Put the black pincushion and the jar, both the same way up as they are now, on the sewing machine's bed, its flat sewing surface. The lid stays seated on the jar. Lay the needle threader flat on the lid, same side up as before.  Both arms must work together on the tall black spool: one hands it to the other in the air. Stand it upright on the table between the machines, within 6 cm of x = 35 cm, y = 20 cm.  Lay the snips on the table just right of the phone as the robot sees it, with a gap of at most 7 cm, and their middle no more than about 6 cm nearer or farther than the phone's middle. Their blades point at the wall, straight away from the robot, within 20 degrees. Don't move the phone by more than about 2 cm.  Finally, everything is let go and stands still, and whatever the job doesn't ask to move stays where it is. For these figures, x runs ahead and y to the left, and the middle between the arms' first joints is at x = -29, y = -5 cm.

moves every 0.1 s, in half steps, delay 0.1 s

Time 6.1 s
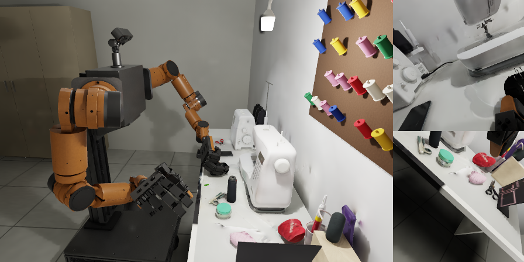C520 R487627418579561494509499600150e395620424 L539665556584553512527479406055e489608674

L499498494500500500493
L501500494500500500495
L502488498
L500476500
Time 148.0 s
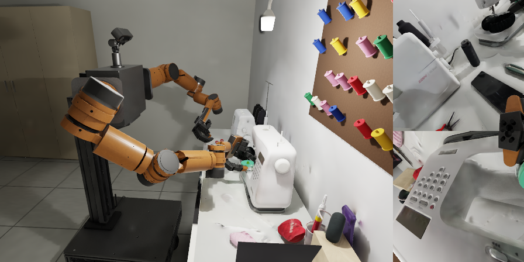C520 R568647526570556455435523427046e469601442 L523644617567574496494500400044e497590723

R500500500498500500507
R500498498500500500509
R498498498500500500507
R498498498500500500510
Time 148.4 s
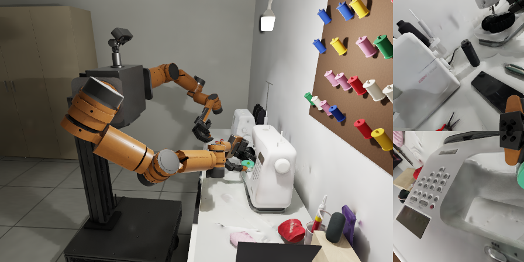C520 R568647526570556455435523427060e469600442 L523644617567574496494500400044e497590723

R500498498500500500507
R500496498500500500508e496506502
R500494498500500500505e496504502
R500492500500500500508
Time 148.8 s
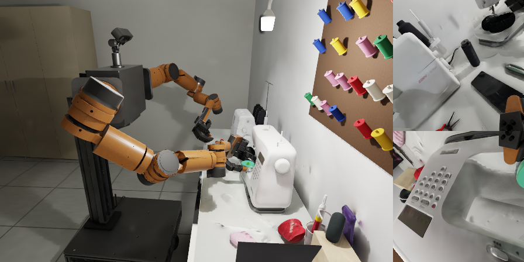C520 R568646525570556455435523427074e468601442 L523644617567574496494500400044e497590723

R498494500500500500506
R491496505
R479498513
R476498515
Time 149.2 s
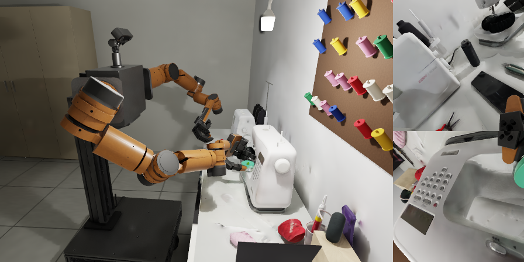C520 R566645526570556455435523428082e468601441 L523644617567574496494500400044e497590723

R477498513
R481500510
R481496508
R479492507
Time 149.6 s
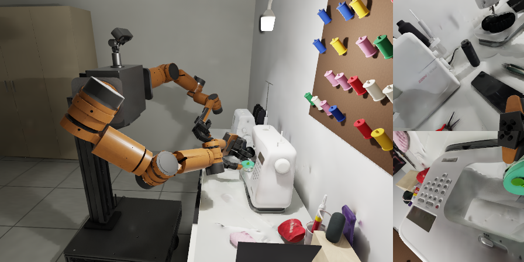C520 R562645529570556455435523428082e468601439 L523644617567574496494500400044e497590723

R478492505
R480494504
R482496504
R484496504
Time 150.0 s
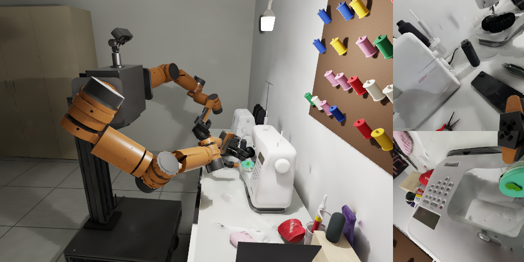C520 R557643530569556455435523428082e469600436 L523644617567574496494500400044e497590723

R486494504
R488494501
R490496501
R490496503
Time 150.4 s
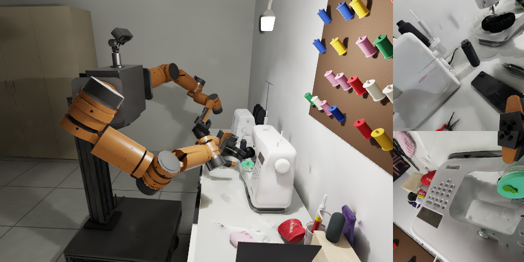C520 R554642531570556455435523428082e470598434 L523644617567574496494500400044e497590723

R494498503
R494498501
R492496499
R494496499
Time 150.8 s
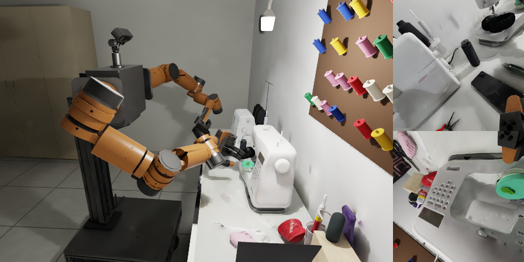C520 R553642532570556455435523428082e471597433 L523644617567574496494500400044e497590723

R494496501
R494496501
R496496498
R496498498
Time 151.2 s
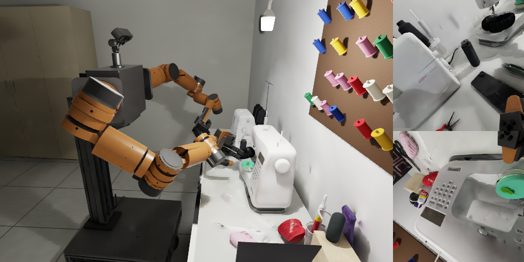C520 R551641532570556455435523427082e473595431 L523644617567574496494500400044e497590723

R496498500
R496498500
R496498500
R496498500
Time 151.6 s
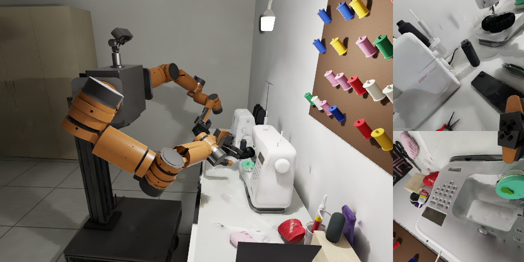C520 R550641532570556455435523427082e473594430 L523644617567574496494500400044e497590723

R496498500
R496498498
R496498498e496506500
R496498500e494510501
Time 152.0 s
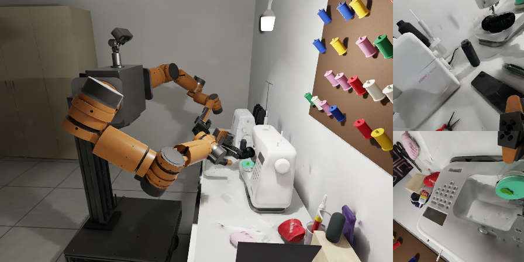C520 R550640532570556455435523427082e474593430 L523644617567574496494500400044e497590723

R494498501
R494498501
hold
hold
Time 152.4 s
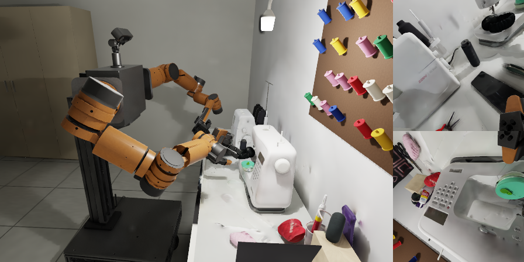C520 R549640532570556455435523427082e474594430 L523644617567574496494500400044e497590723

hold
hold
hold
hold
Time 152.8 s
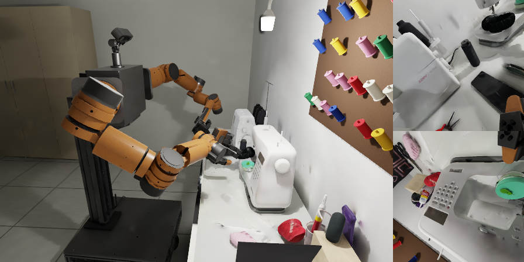C520 R549640532570556455435523427082e474594430 L523644617567574496494500400044e497590723

hold
hold
hold
hold
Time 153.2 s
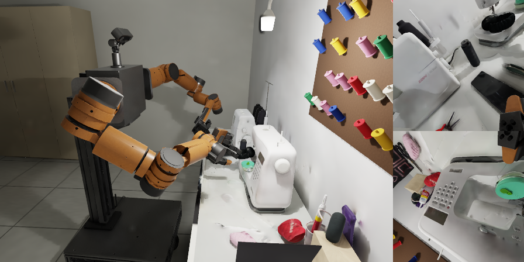C520 R549640532570556455435523427082e474594430 L523644617567574496494500400044e497590723

hold
hold
hold
hold
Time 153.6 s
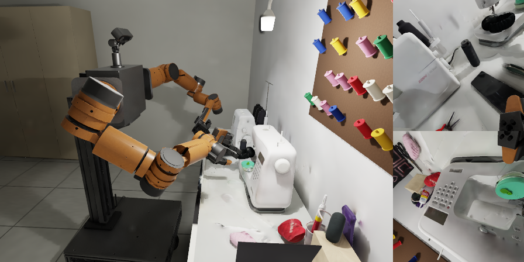C520 R549640532570556455435523427082e474594430 L523644617567574496494500400044e497590723

done
